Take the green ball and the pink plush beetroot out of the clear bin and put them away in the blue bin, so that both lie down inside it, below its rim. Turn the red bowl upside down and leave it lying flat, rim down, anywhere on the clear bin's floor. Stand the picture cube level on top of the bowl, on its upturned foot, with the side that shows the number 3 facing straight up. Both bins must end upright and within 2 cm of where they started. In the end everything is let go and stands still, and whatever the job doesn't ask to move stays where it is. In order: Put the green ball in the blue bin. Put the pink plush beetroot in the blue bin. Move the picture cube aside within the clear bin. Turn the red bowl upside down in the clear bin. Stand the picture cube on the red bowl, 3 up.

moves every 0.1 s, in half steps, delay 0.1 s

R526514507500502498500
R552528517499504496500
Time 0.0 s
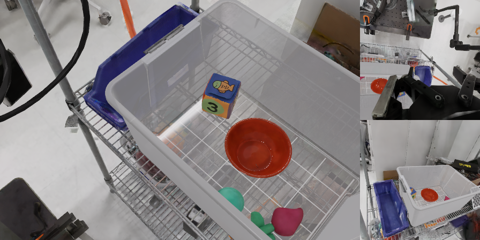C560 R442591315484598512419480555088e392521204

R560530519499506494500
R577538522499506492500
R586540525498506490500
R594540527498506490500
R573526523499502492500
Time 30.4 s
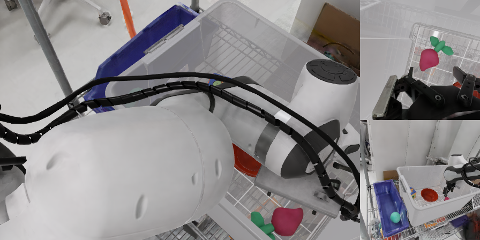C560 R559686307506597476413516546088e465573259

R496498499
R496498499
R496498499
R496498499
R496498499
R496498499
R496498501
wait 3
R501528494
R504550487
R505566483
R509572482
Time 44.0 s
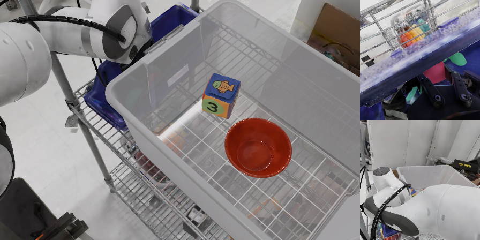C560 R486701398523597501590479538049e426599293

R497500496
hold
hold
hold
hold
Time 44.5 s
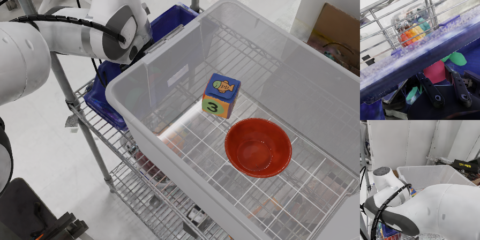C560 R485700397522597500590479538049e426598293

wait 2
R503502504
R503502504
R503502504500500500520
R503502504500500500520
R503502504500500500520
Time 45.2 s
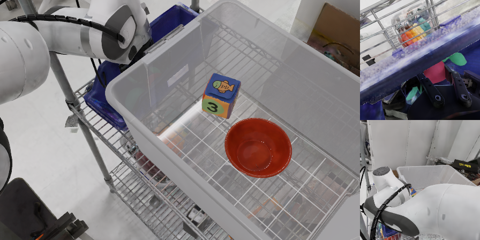C560 R485700397522597500590479538052e426597293

R503502504500500500513
R503502504
R503502504
R503502504
hold
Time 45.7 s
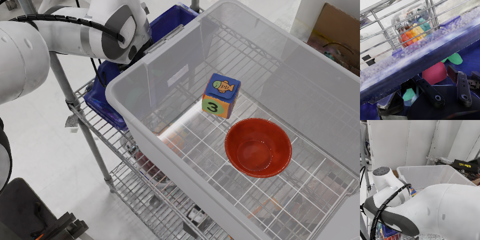C560 R485700397522597500590479538068e426598293

R502504502
R500504500
R500504500
hold
hold
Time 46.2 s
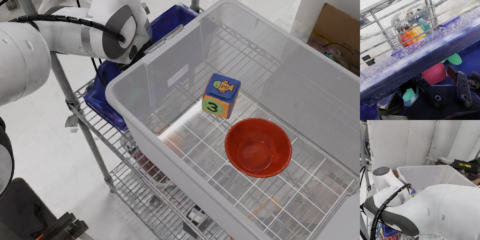C560 R485701398522597500590479538068e426598293

R500462500
R502426500
R504380497
R504346491
R503328485498498502500
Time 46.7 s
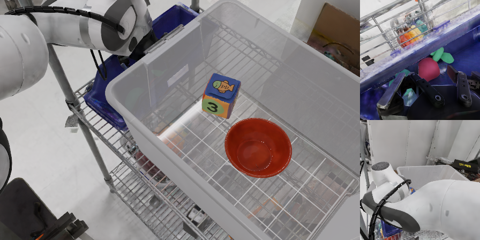C560 R486692400523597502590478537068e426595293

R498328478496494503500
R494338477499480506500
R488348480502466510500
R488366480504456511520
R487380476506450513521
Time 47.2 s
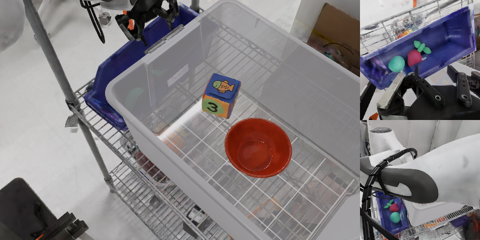C560 R489661403523597506586477545069e426579290

R491396471506446513519
R492406469508444511510
R494418469510444508500
R496426468512444508500
R498436466513444506500
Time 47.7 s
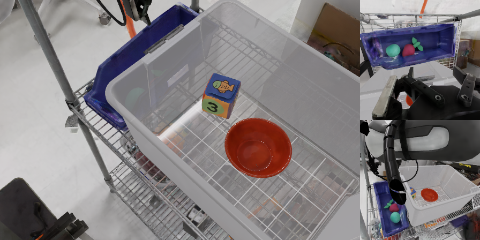C560 R493641401516597516568477570088e429566283

R501442461513444504500
R504450457513444502500
R506456454512444500500
R507464452514444497500
R507470450513444496500
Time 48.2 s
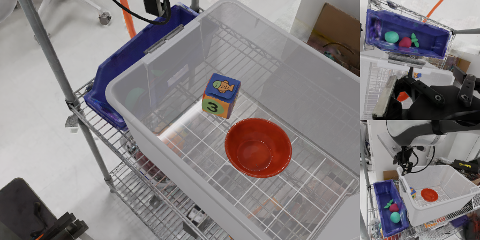C560 R499631397511596525543473586088e433557277

R509476448513444494500
R509482448511446492500
R508488446510446490500
R509494448510446488500
R509502448512446486500
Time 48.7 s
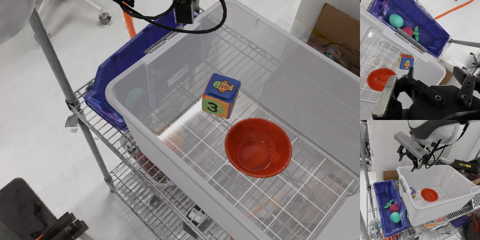C560 R507626390507594533506466594088e437551269

R511506447512446486500
R511514447511448484500
R511518447509448482500
R509526450509450480500
R507532452509450480500
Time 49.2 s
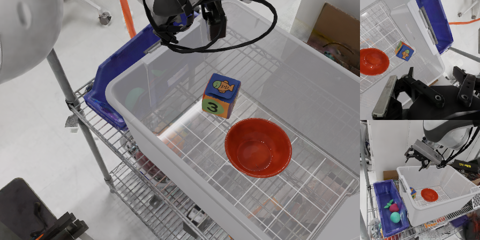C560 R515627383505592539471464589088e441548263

R506542454508450478500
R506550456508450476500
R505562460506450477500
R506572466506450475500
R506584477506454477500
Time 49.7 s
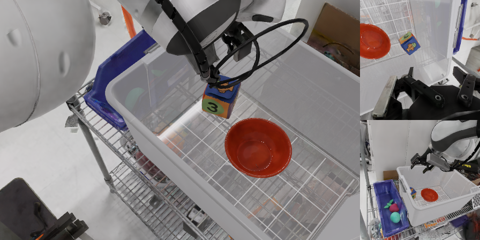C560 R520634377504590543443467575088e445547259

R505596485506456477500
R500586490507466480500
R500588498505470483500
R498590502505474483500
R499592504503476483500
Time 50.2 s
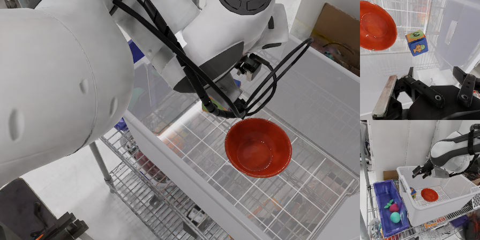C560 R524651374504589545421475556088e451553259

R497574505504482487500
R497568507502486489500
R500556510502488489500
R502550512502490489500
R502546512502490491500
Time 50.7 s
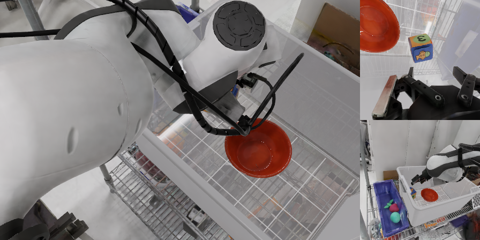C560 R525663375504589546415479548088e455559261

R502538510502492491500
R502532510502494491500
R499526508503496493500
R499524508503496493500
R498524509501496494500
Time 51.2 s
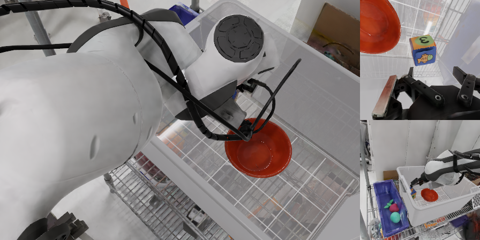C560 R525670376504588547413480545088e457564263

R499524506501498494500
R497526507501498494500
R497520507501498494500
R495514507501498494500
R495508505501498494500
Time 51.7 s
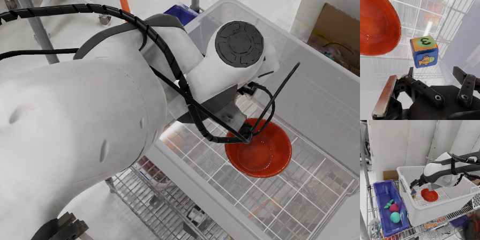C560 R526673377504588547413480545088e458566264

R493506505501498494500
R493506505501498494500
R492506503501498494500
R492508501501498494500
R492506499
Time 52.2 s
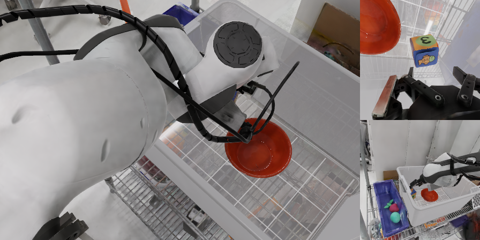C560 R526673378505588548412481544088e458567264

R495506495
R496502491
R500500490
R501498492
R501496492
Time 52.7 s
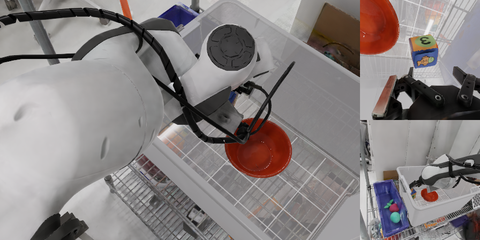C560 R525675378506588548412482544088e458567265

R499494494
R497494496
R497494496
R497494496
R497496496
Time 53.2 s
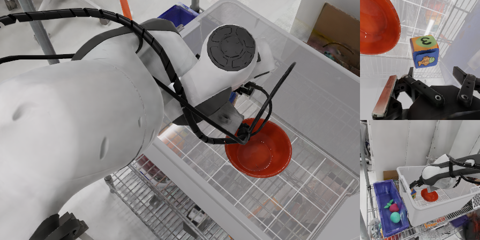C560 R526674378507588548412483544088e458567265

hold
hold
hold
hold
hold
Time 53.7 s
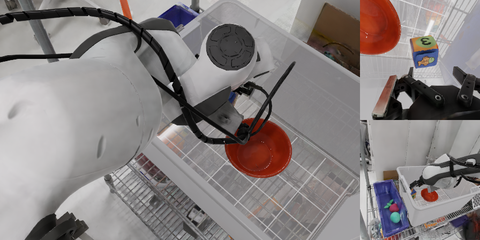C560 R525674377507588547412483544088e457567265

hold
R503520506500498502500
R504542509500496502500
R507560515
R510574521
R515560524
R520556529
R522548533
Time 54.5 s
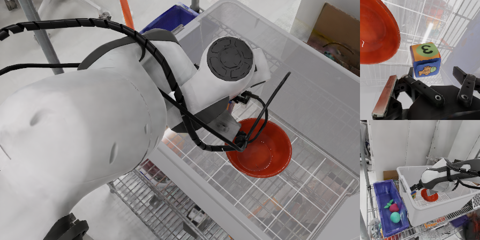C560 R524682376504589546411482543088e459571266

R522546533
R522540531
R522536529
R521532527
R521532527
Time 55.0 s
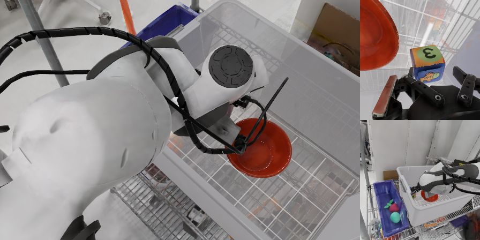C560 R525688378504589546411482542088e460576267

R521532525
R521532525
R520530523
R520524523
R518520521
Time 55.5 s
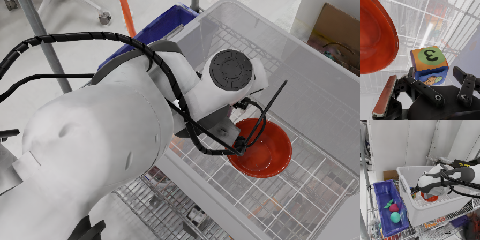C560 R525691379504589546411481542088e460579268

R518516519
R518514519
R517512517
R517512517
R515510516503500495460
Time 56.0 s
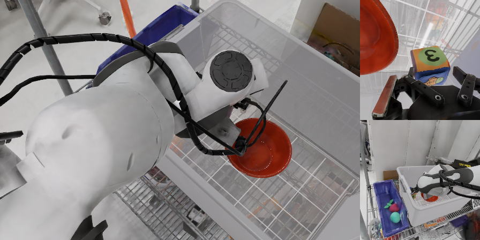C560 R526692380504588546411482542088e460581269

R513506514504500497460
R510500510502500498460
R505496505502500500460
R500498500500500500460
R500498498500500500460
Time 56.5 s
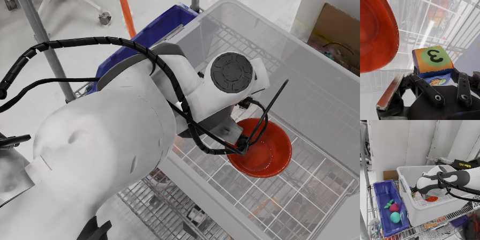C560 R528694382505588548411483542071e461584270

R497498496500500500460
R497498496
R497498496
R497498496
R497498496
R497498496
R497498496
R497498496
R497498496
R497498496
R497498496
R497498496
R497498496
R497498496
R497498496
R497498496
R498498498
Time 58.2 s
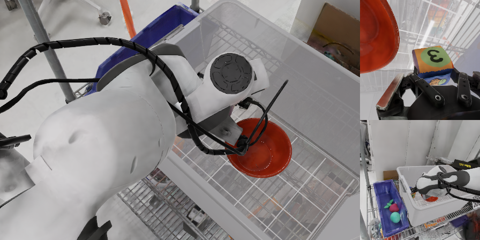C560 R528694382506588548411483542071e461584270

hold
hold
hold
hold
R504462499500504502490
R506424497500508502490
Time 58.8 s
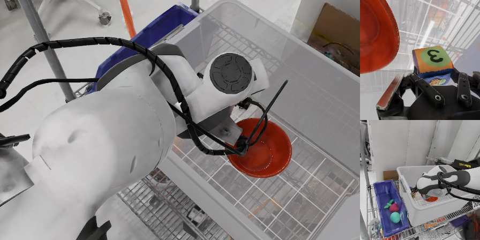C560 R527693381506588548411483542071e460583270

R523398484498524502490
R539386468497540505490
R550404450495550505490
R553426444495554507490
R534456455497542507490
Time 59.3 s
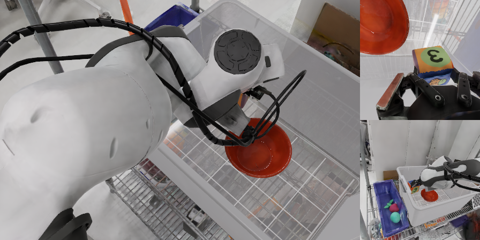C560 R536676378515587547419484556071e458573268

R536470455497542507490
R542476454499546506490
R536482465499540506490
R542480464501542504490
R546480461501546504490
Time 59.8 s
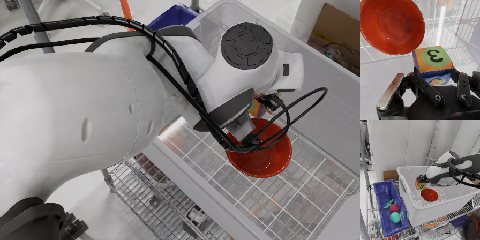C560 R546671367524589540435484575071e455567267

R535484471503538504490
R539484466503540504490
R544486461503544504490
R533490472502538502490
R537492467502540502490
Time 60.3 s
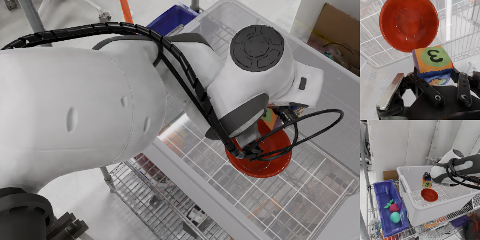C560 R556668358533589533455484588071e453566268

R538496465502544502490
R528498477502536502490
R533504472502540502490
R539510468502544502490
R529512480502536502490
